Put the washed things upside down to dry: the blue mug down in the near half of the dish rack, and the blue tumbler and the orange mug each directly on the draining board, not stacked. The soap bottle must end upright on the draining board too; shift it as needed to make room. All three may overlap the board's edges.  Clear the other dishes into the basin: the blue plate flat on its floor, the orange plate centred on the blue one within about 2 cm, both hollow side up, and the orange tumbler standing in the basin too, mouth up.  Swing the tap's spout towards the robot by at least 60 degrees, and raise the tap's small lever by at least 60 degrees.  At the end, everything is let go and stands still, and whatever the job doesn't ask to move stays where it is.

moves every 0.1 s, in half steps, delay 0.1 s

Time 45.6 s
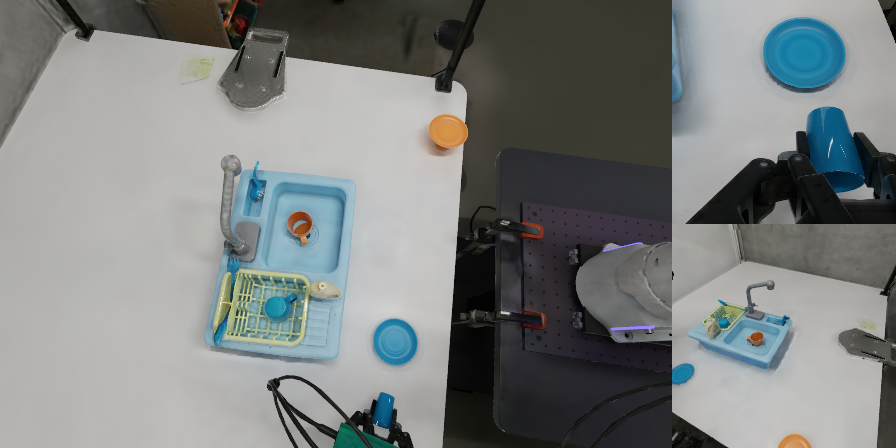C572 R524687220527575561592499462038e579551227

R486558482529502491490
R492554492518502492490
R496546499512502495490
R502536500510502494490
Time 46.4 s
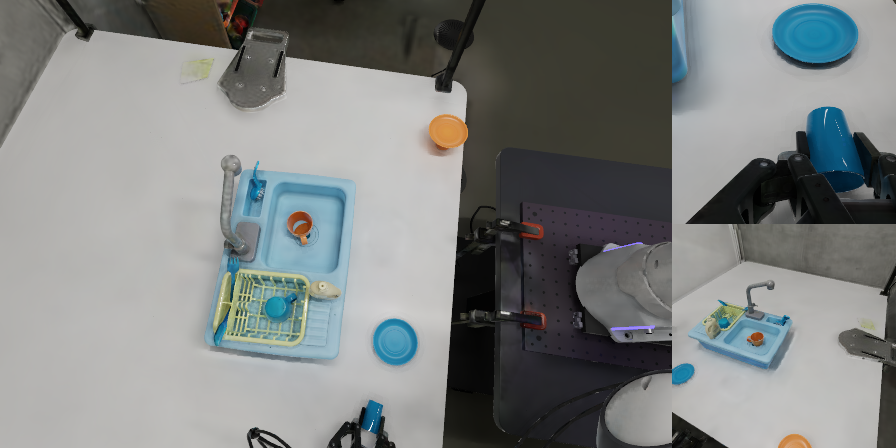C572 R520697217528566570592502461038e576572221

R514526503508502494490
R516520504506502493490
R516514504505502495490
R517510504505502495490
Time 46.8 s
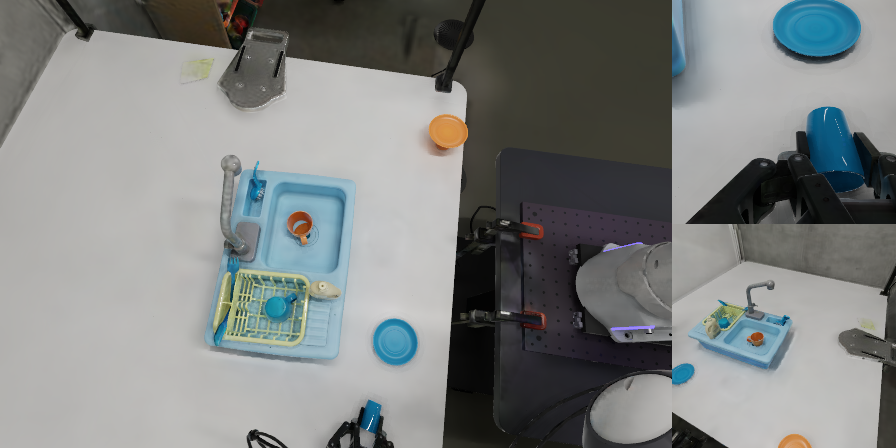C572 R520699216528565570592502461038e576575220

R517508504505502495490
R517508506506502493490
R516510504503502495490
R512510501
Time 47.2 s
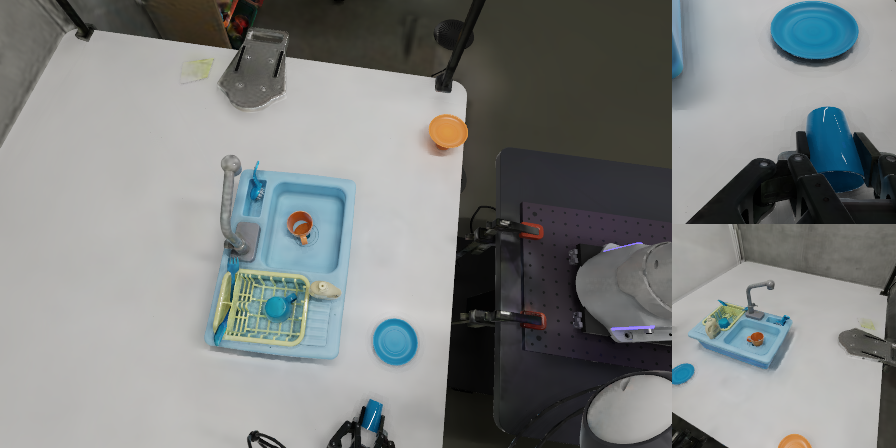C572 R521700217529563572592502461038e576577220

R508506500
R505502497
R503498495
R503498495
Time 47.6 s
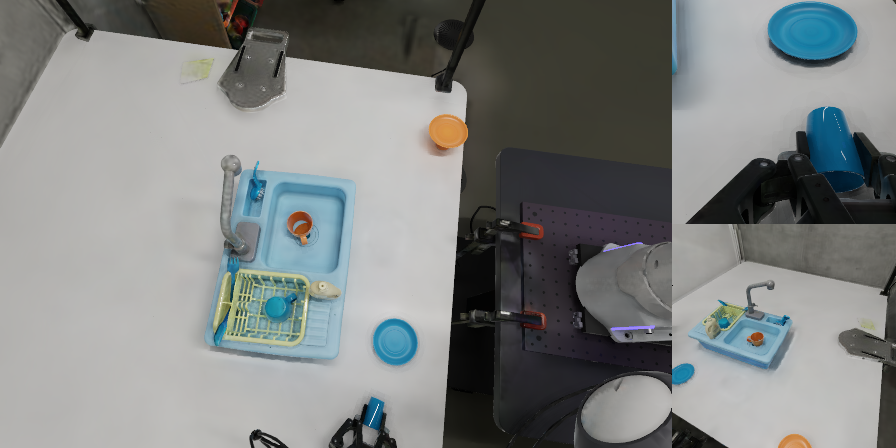C572 R522700217530563572592501461038e576578220

R503498497
hold
hold
hold
R502500500498502500514
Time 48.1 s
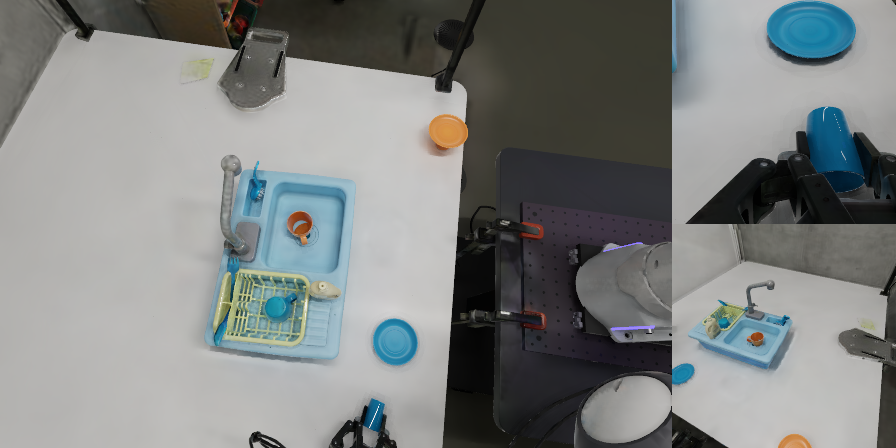C572 R522700217530563572592501461038e576578220

R502500500498502500511
R502500500498502500511
R502498500498500500506
hold
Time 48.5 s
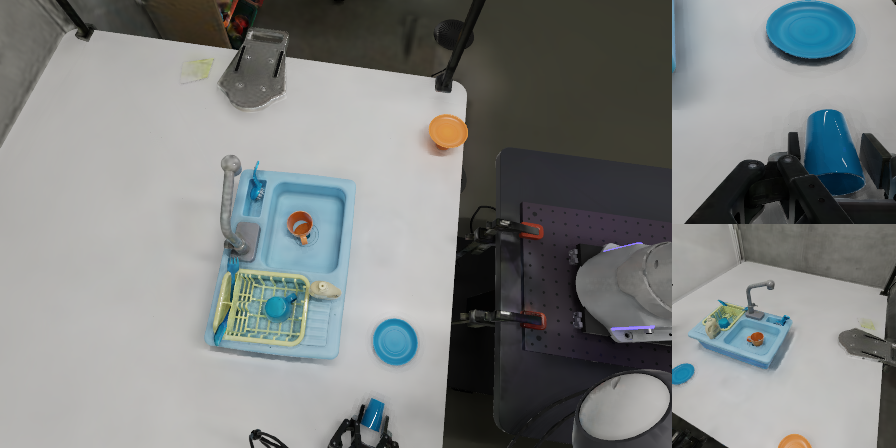C572 R522700217530563571592501460049e576578220

hold
hold
hold
hold
hold
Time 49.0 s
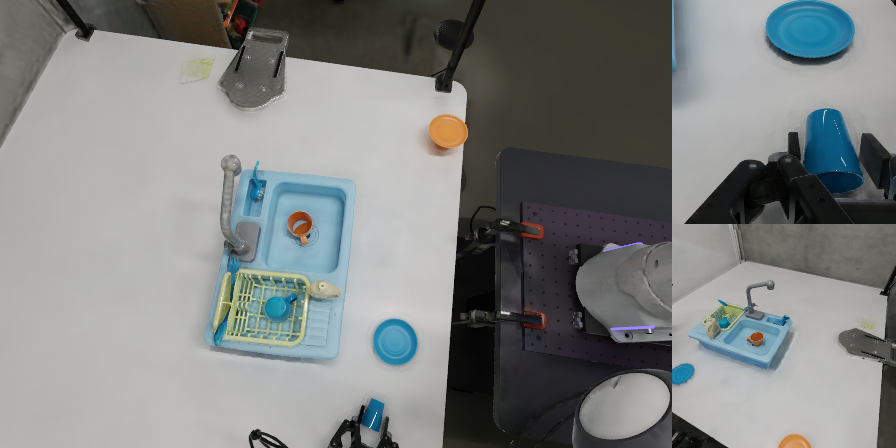C572 R522700217530563571592501460049e576577220

hold
R502502500493500502500
R500504500484500506500
R498504500472500512500
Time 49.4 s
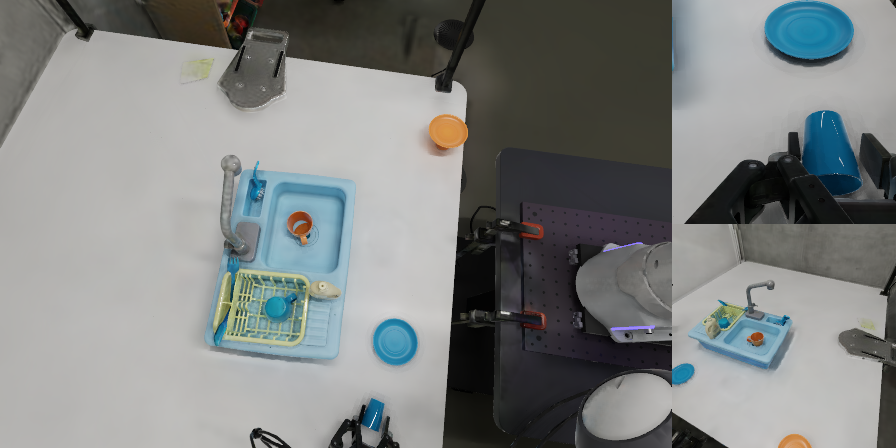C572 R522701217530565570592500460049e576574221

R500500502463500515500
R505494503456502518500
R511490507454502519500
R515488508452502519500
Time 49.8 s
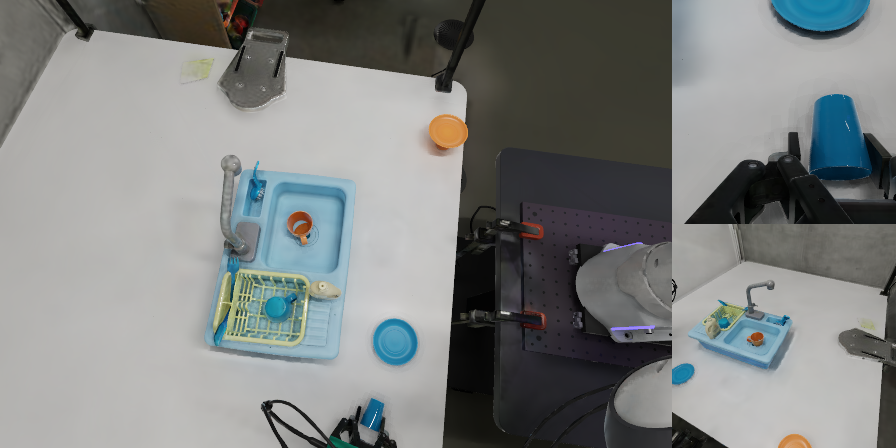C572 R520703216523580555592501461049e575563225

R517486506452502519500
R517488506452502519500
R515488506452500519500
R511490505452498519500
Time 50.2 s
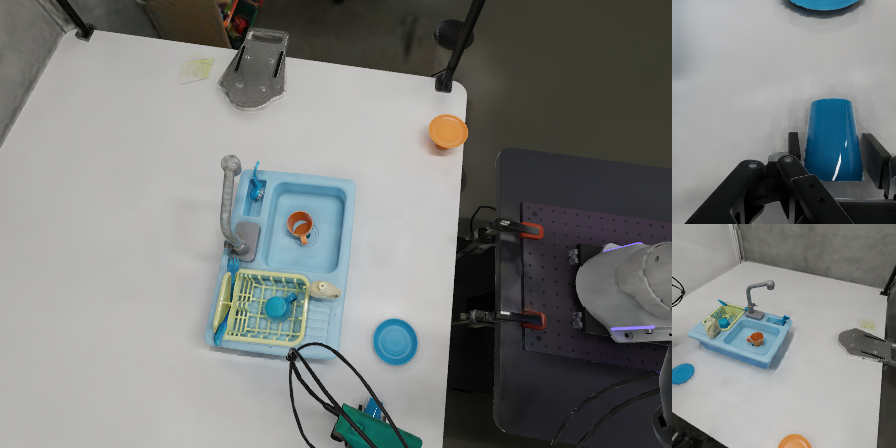C572 R521703216514593533591501459049e575550234

R509490504450496518500
R506490501450496518500
R501490502450496518500
R500492502452496519500
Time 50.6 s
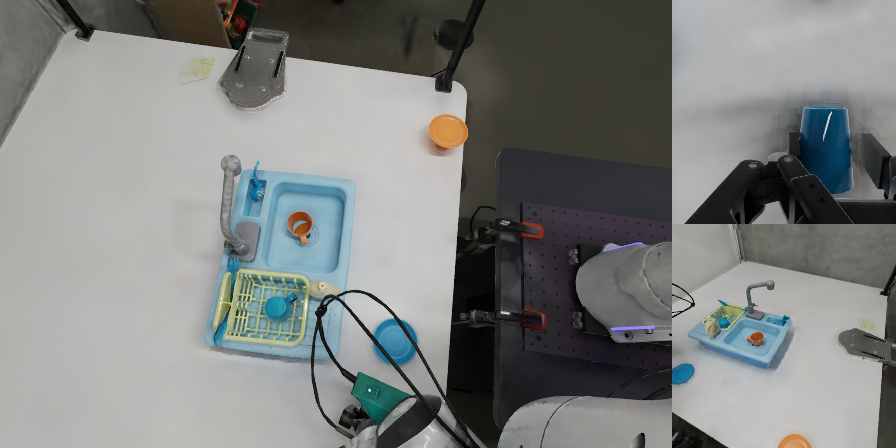C572 R522702216504600508591500458049e574543244

R498492501452496519500
R496494501454494519500
R492496500453494521500
R489500501467494515500
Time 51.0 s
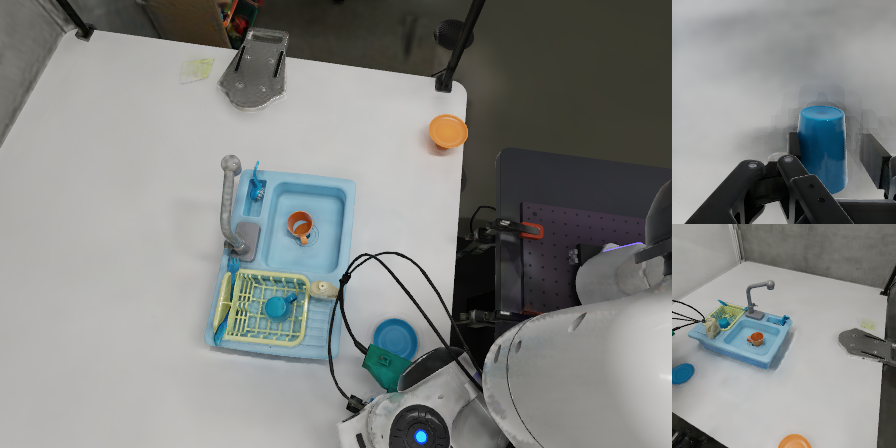C572 R523700216494598484591499458049e570542256

R490508499481494510500
R487512495490494506500
R487512486497492505500
R487512486497492503500
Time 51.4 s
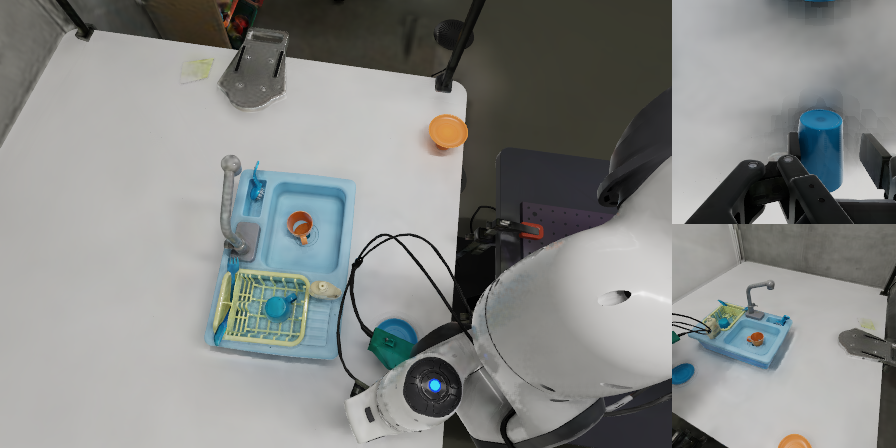C572 R523700217490597476591498458049e568543264

R486514490500492502500
R484514496500494502500
R484514498
R485512500
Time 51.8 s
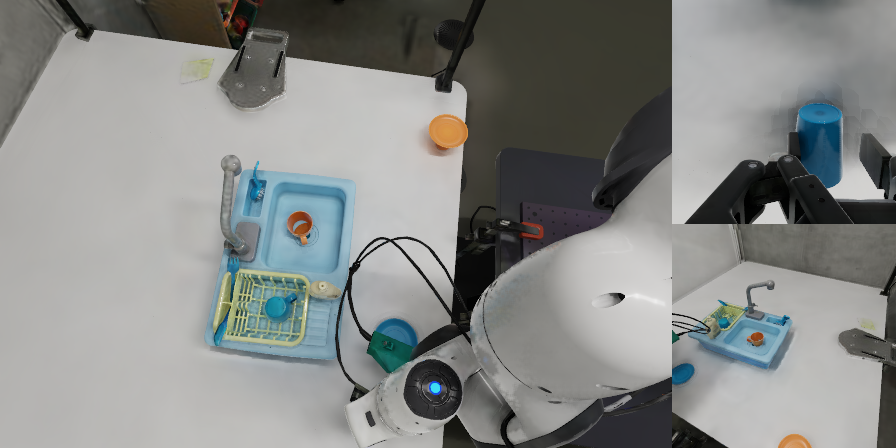C572 R522701216490596475592499460049e567544264

R491508502
R495504503
hold
R501496502
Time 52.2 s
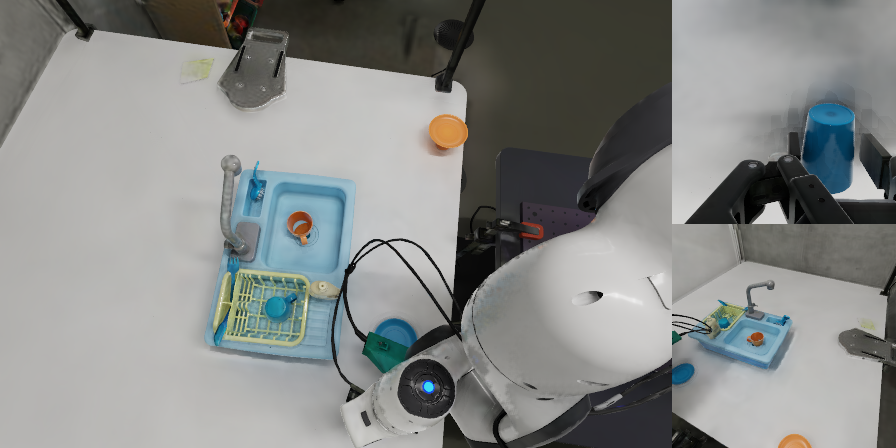C572 R521702216490596475592499460049e566545264

R501496502
R501496502
R501496502
R501496502
R501496502
R501496502
R501496502
R501496502502500500460
R501496502502500500460
R503496503502500500460
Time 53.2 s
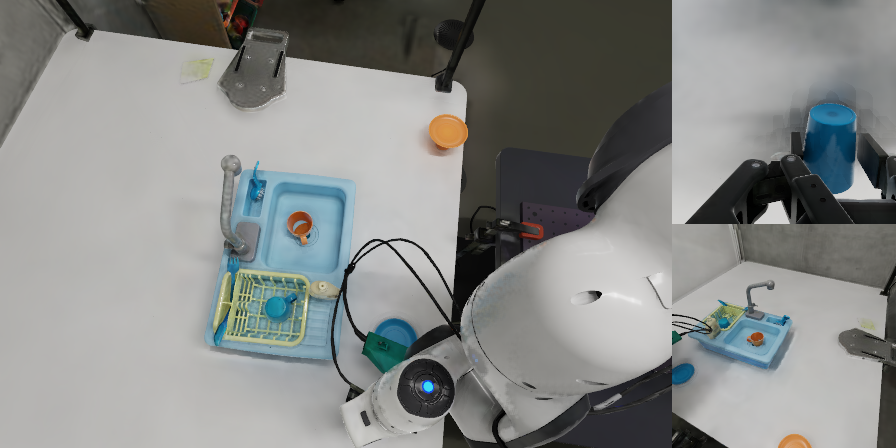C572 R521702216490596475592499460037e566545264

R503498503500500500463
R506498501500500500464
R506498501500500500464
R504498501
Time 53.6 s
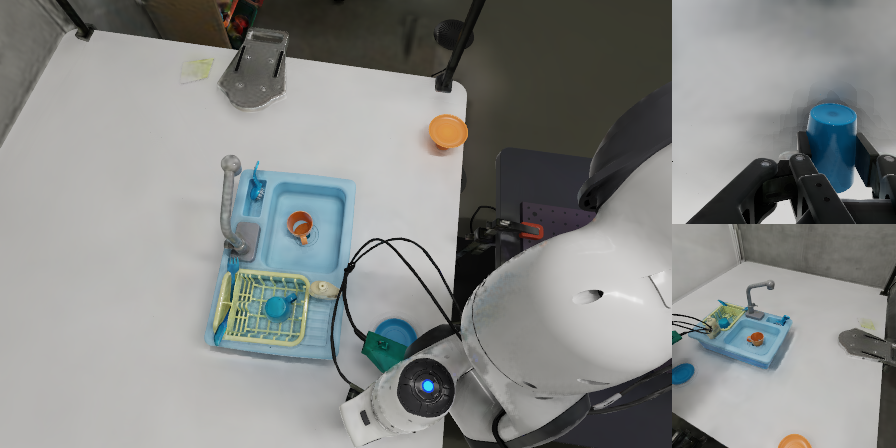C572 R521702216490596475592499460036e566545265

hold
hold
hold
R498480500
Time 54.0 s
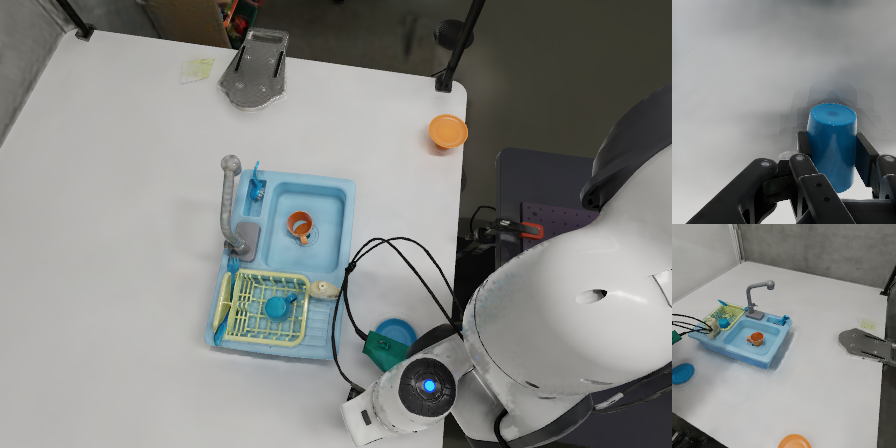C572 R522701216490596475592499460036e567544265

R498462500502500500490
R492426515515498498490
R487396528528498495490
R482374545543496492490
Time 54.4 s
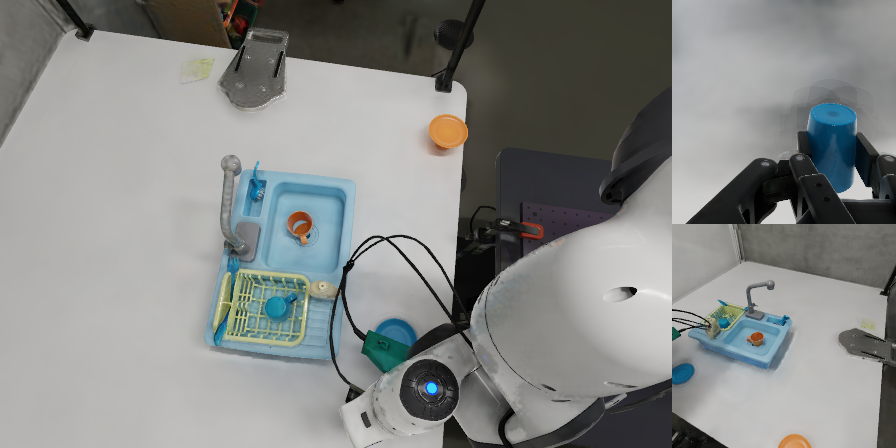C572 R519693219491598482593502463036e573536262

R479360552551498492490
R480366555556498491490
R480380557556498489490
R473408559556496489490
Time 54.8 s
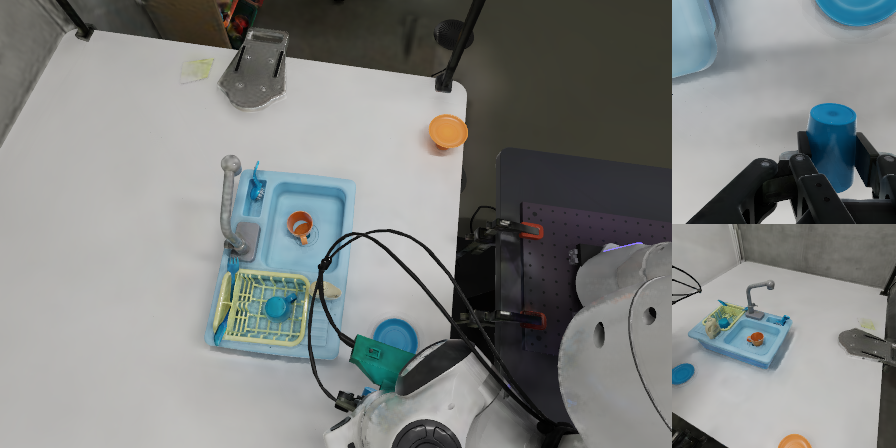C572 R516675225494600505594507467036e585524257

R466430560554496489490
R462452561554496489490
R461466558556498489490
R458478553557498487490
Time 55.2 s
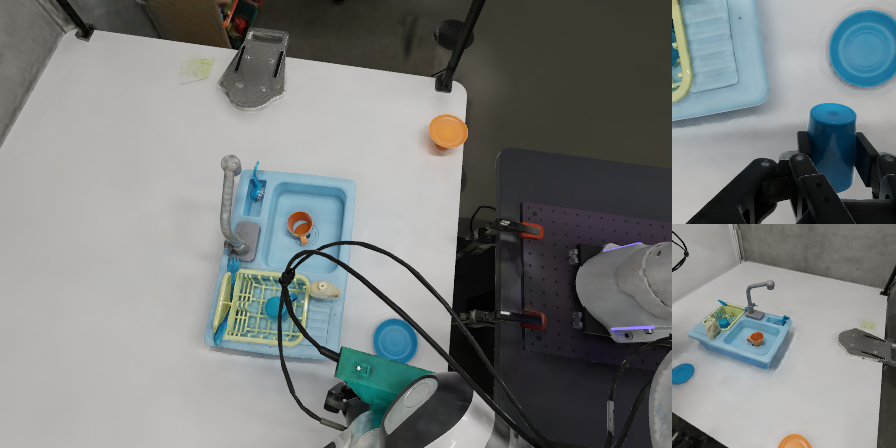C572 R513663237499593536596511474036e591521252

R454490550557496487490
R453502548557496486490
R451510547557496486490
R451512547557498486490
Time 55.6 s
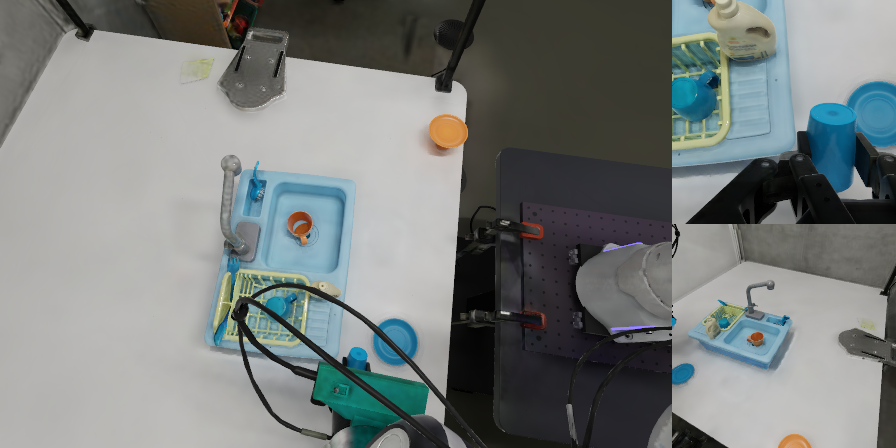C572 R509659245503582557597511479036e588525247

R449512545557498486490
R449512545557498486490
R449512545556496483490
R451512546556496481490
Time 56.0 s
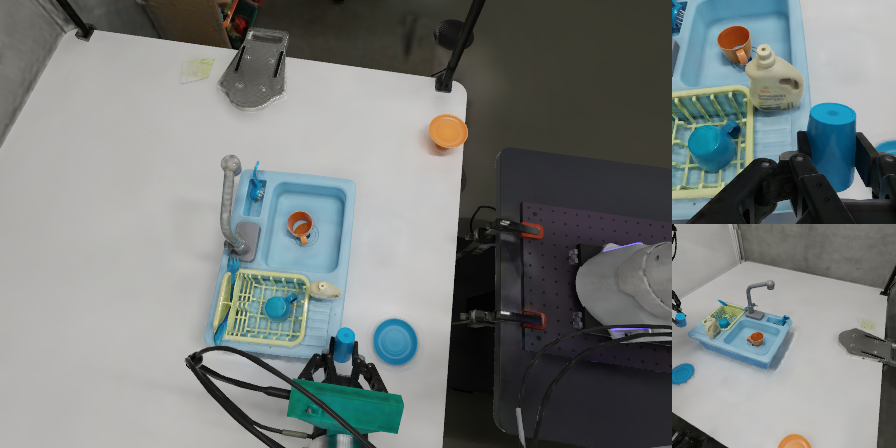C572 R504656254506560580598511484036e582536239

R454512544557496479490
R454512544555498477490
R454514542555498477490
R457526539551500478490
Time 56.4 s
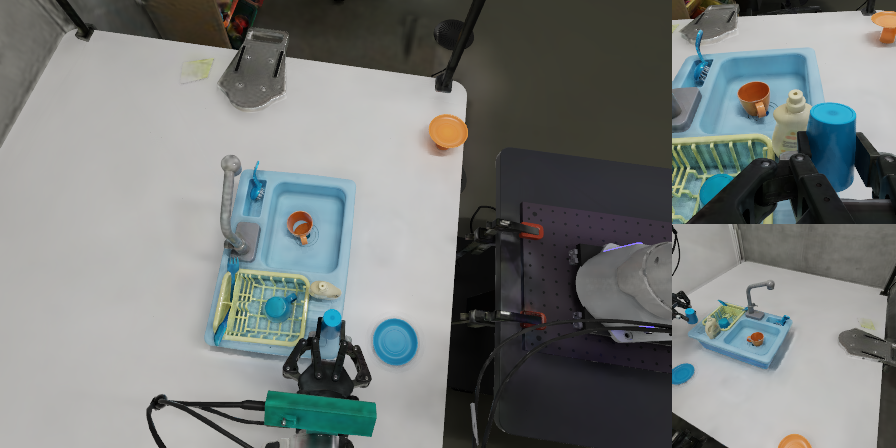C572 R498654263509535593599507488036e576550232

R463538534547500479490
R474556520533500484490
R483566510522500487490
R489566501513502489490
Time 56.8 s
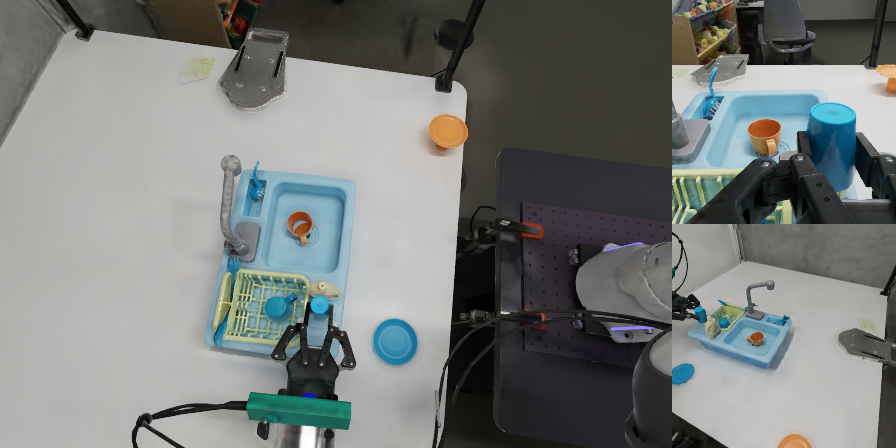C572 R495658267509520598599504490036e573562229

R495552497506502491490
R497546495504502491490
R499544496502502492490
R503544497502504492490
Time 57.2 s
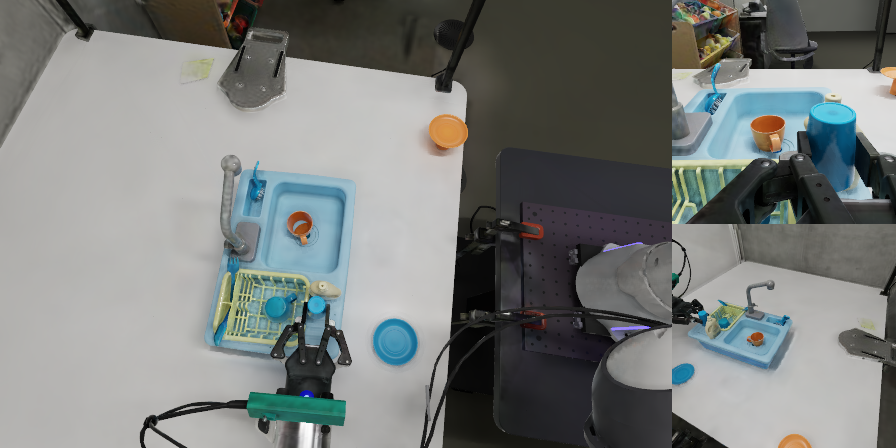C572 R494661267509518598599505490036e572568228

R504548499500504492490
R506550500500504492490
R508552500500504492490
R508548500500504492490
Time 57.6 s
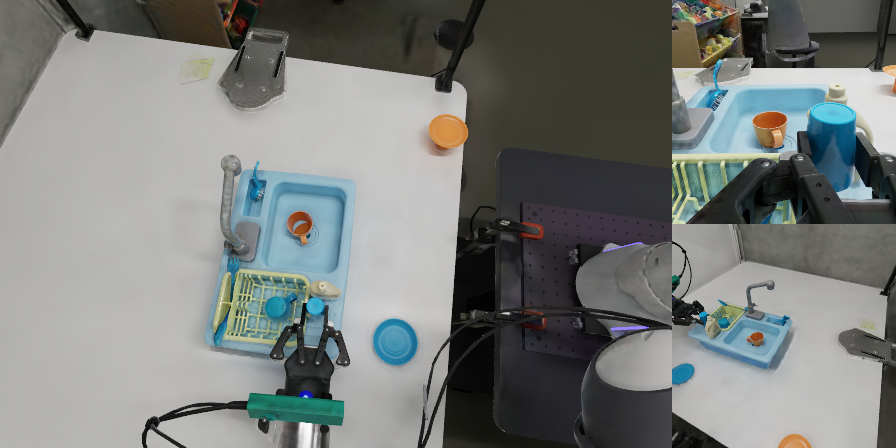C572 R493664267508517598599504491036e571570228

R508542500500504492490
R508538500500504492490
R508534500498504491490
R508532500498506491490
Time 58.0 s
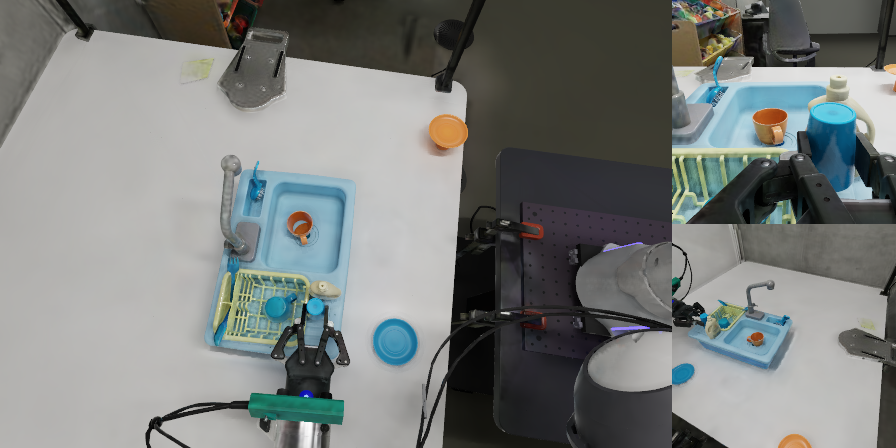C572 R493665267508517598600504491036e571572228

R510532501498506491490
R510530501498506493490
R510528501497506495490
R509518498497504497490
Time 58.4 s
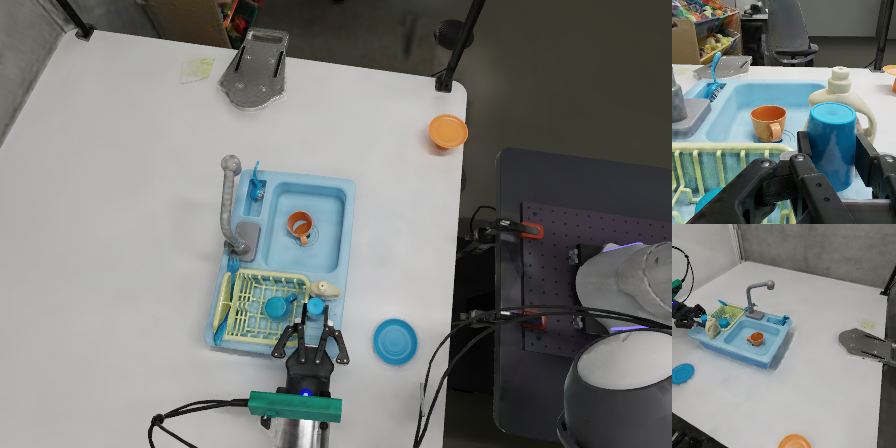C572 R494668268510516598599502490036e570574228

R505508495
R503500495
R503496497
R502496499
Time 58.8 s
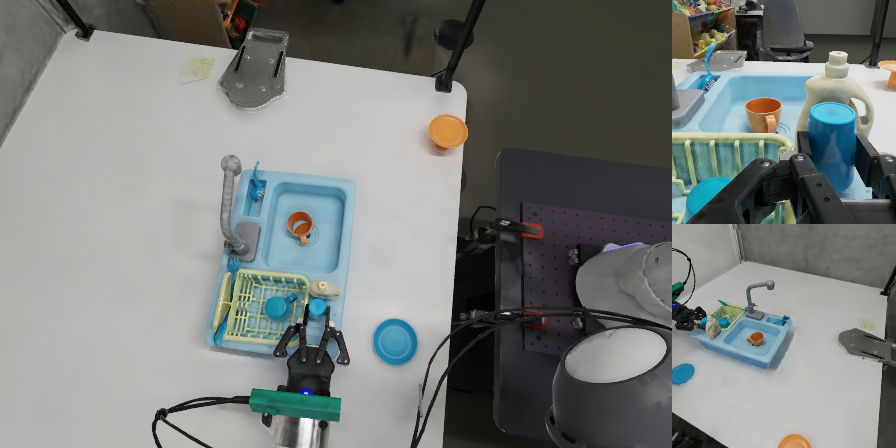C572 R494669267511517598599501489036e570576228

R504496501
R504496501
R504496501
R504496501
R504496501
R504496501
R503496503
R503496503
hold
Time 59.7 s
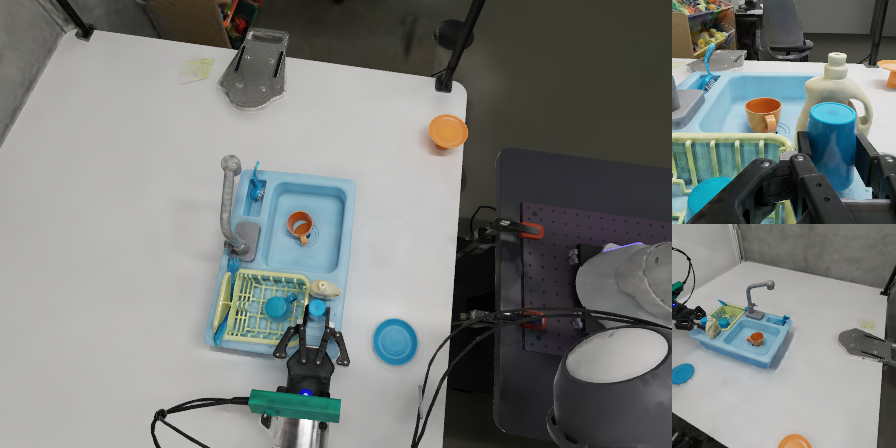C572 R494669267511517598599501489036e570575228

hold
hold
hold
R498504500
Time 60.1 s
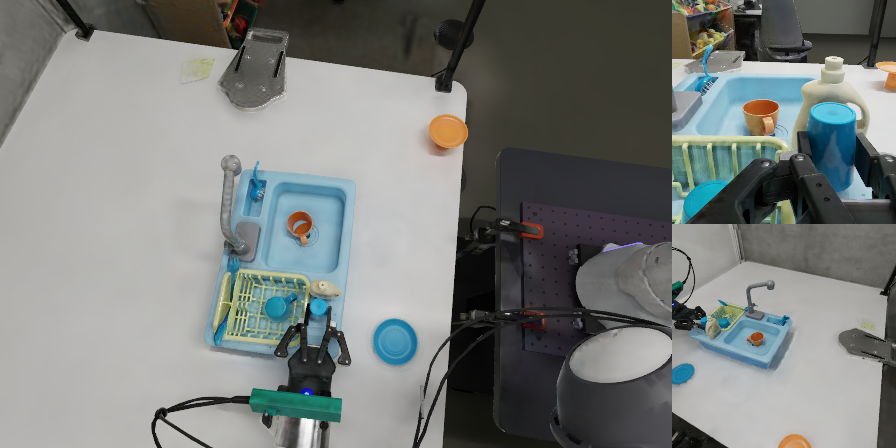C572 R495669267511517598599500488036e570575228

R496504499
R496504499
R496510501
R496518501
R496518507
R495518513
R496516516
R496514517
R494512517
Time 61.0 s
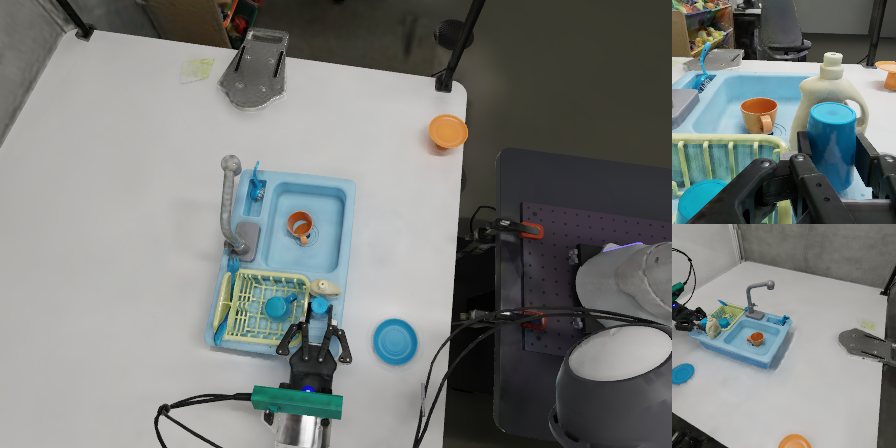C572 R495670269512517598599500488036e570575229

R494508515
R493506511
R492504508
R490504506499498504530
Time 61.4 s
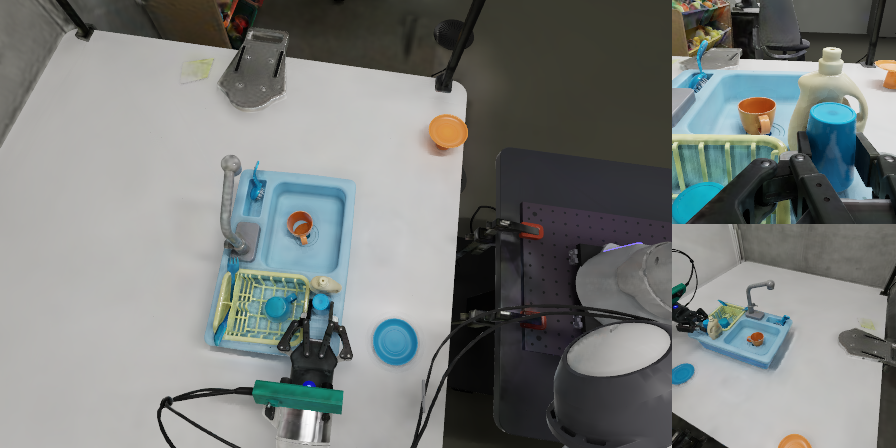C572 R496670270512517598599499488036e569575229

R490502506499498504530
R492502506500498502530
R493500504500498502523
R495498503502498500513
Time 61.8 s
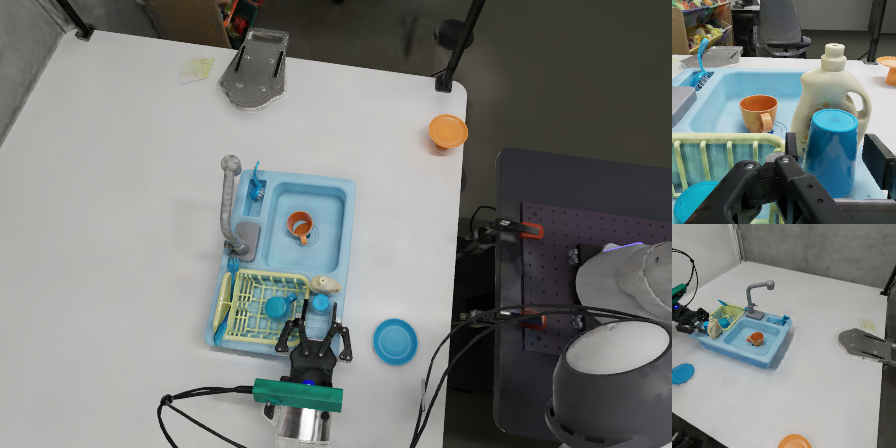C572 R495671270512519598599501488061e569575229

R496496501
R498498501
hold
hold
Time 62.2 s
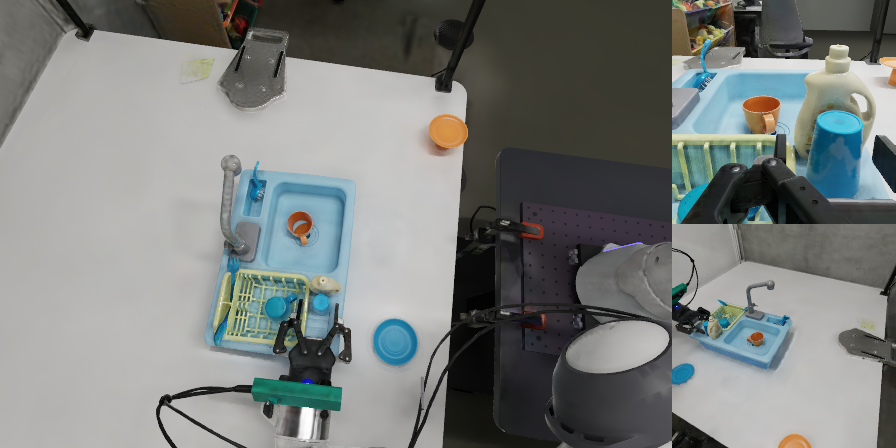C572 R494671271511518598599501489065e569574229

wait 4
R498488483
R498476467
R495450453
R495426445
R499400465496506493508
R501384486491512485508
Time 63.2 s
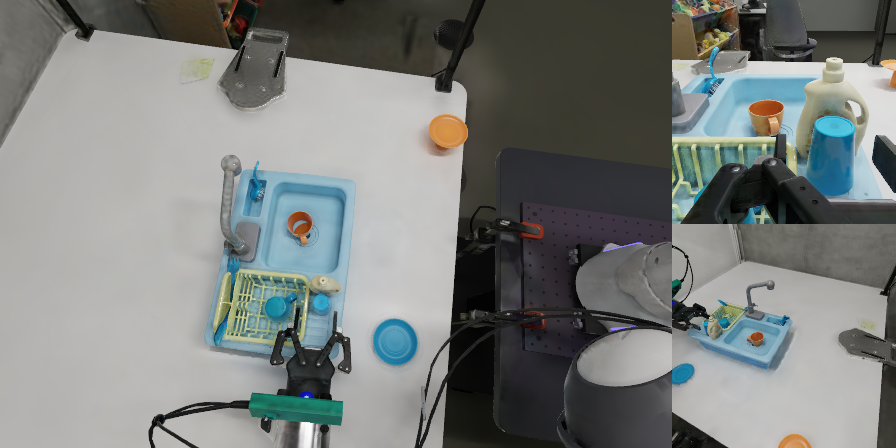C572 R493664264509518598599502490067e571571229

R508398527482514481507
R518418560477516478500
R529440582471518476500
R535470591468510482500
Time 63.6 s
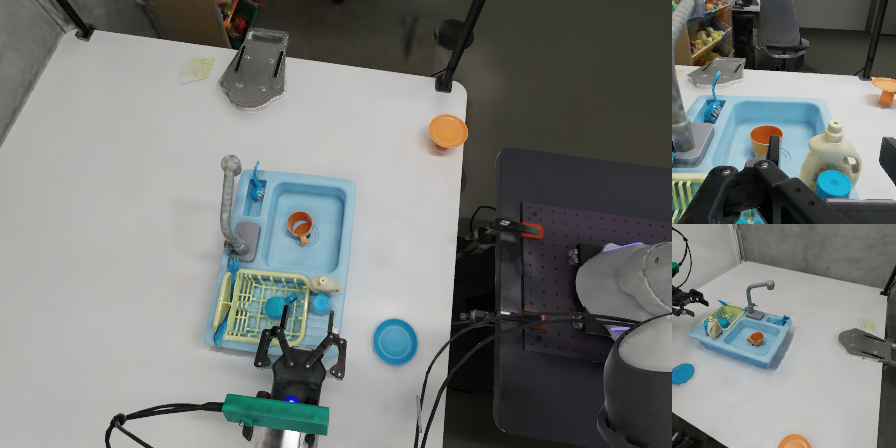C572 R492650270516522596599495485074e571560233

R537492592464502489500
R542502589462496495500
R539500567470494497500
R534498568471490501500
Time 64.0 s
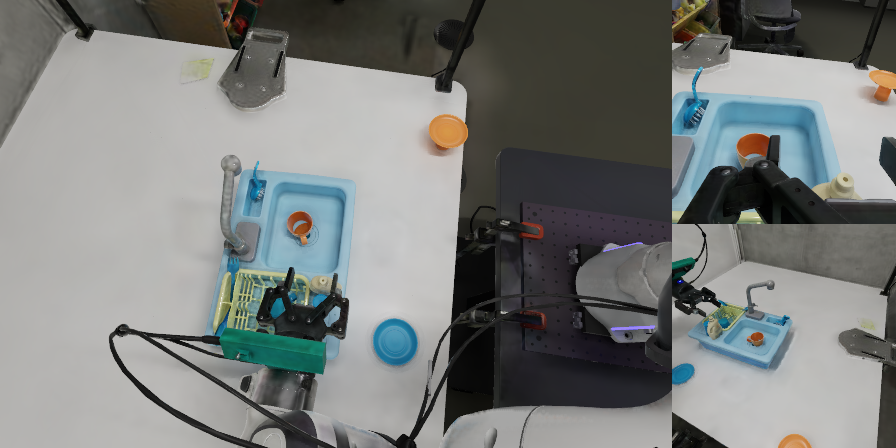C572 R495650286517537591598490486074e573545243

R529502571470486503500
R527506581467484506500
R525502566474488506500
R520508569471486509500
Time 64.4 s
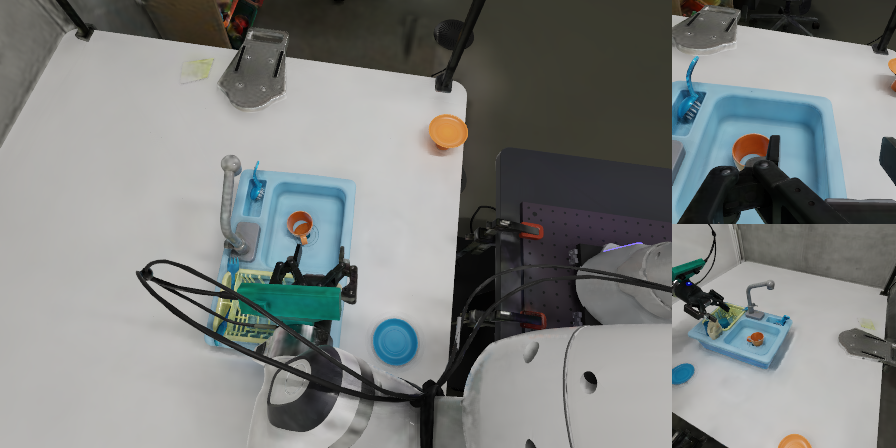C572 R497652296511548587599490493074e576536250

R512516567467484510500
R505520561467486510500
R494532558460486511500
R477544552454486509500
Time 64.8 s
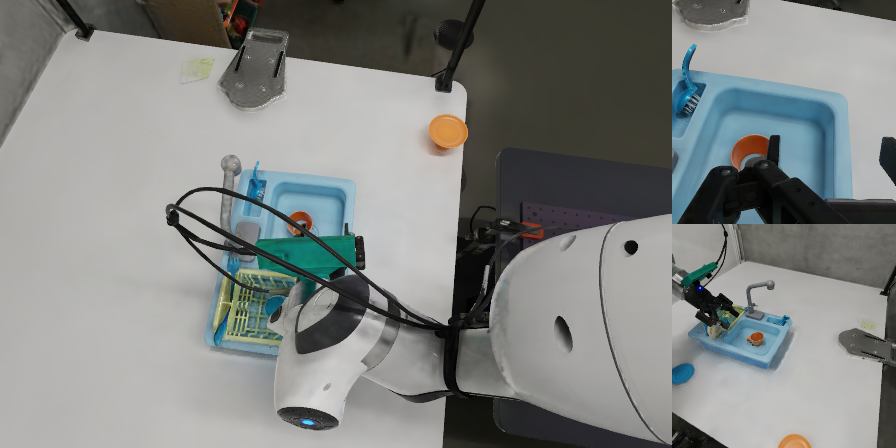C572 R498656305502562579600495501074e579529258

R477532535466488506500
R463538524467488502500
R453540507467488500500
R447546497468488498500
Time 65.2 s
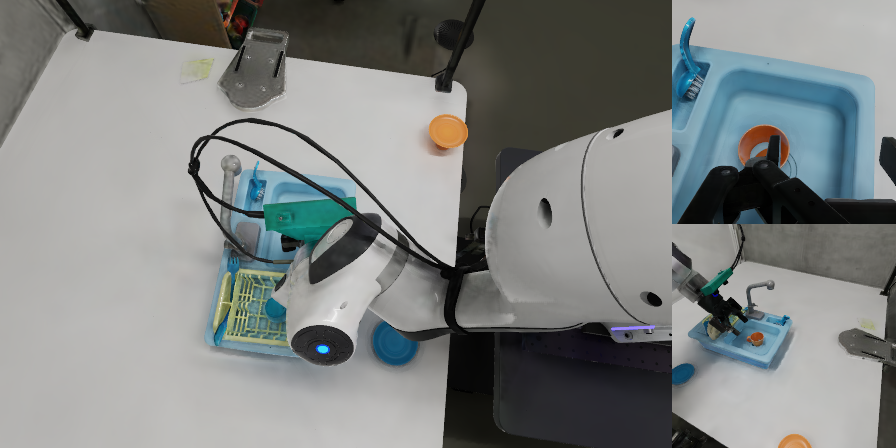C572 R495663310496575566600499508074e579528266

R457536498476494496500
R455536499478496497500
R451536496480496497500
R450536496480494497500
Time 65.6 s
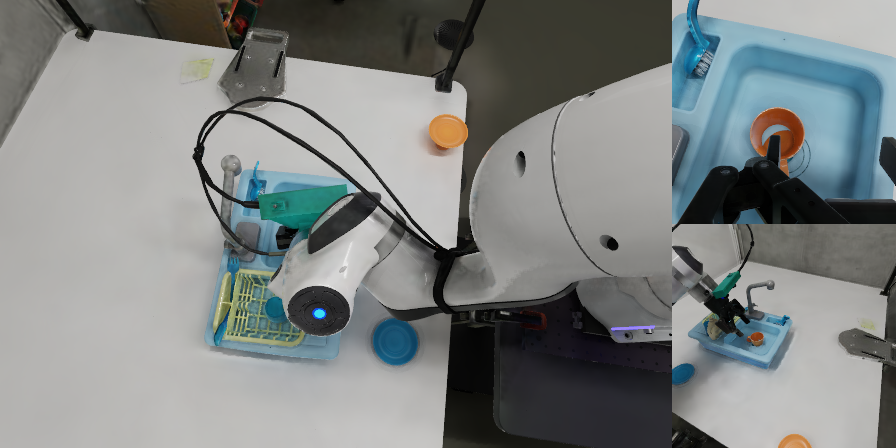C572 R492668309495582557599499511074e577529270

R452534500484494498500
R456530501486496499500
R458528502486496499500
R461524500488498499500
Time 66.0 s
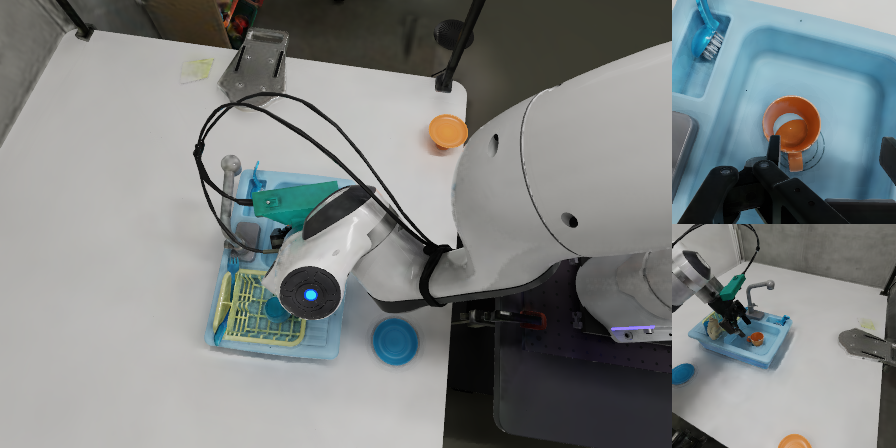C572 R489672309494586551599500513074e575532273

R461524500488498499500
R463524501488498499500
R465520501490496498500
R470514503492498498500
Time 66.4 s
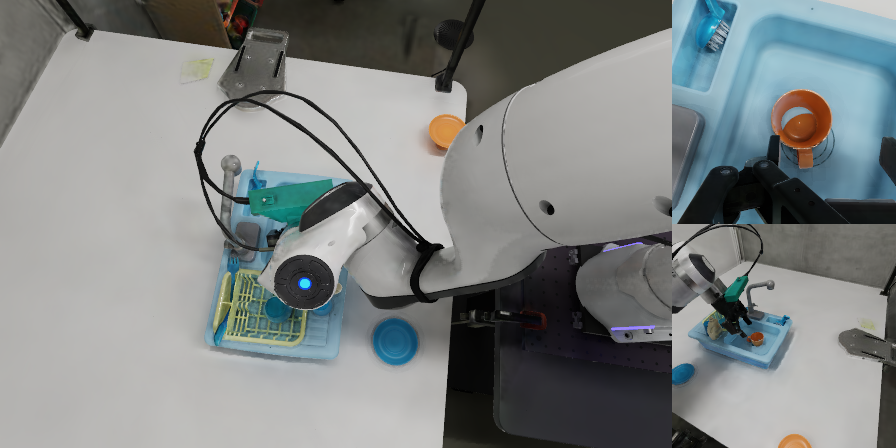C572 R487674309493588547599500513074e573533275

R472510503494498499500
R475508502
R475508502
R477508502
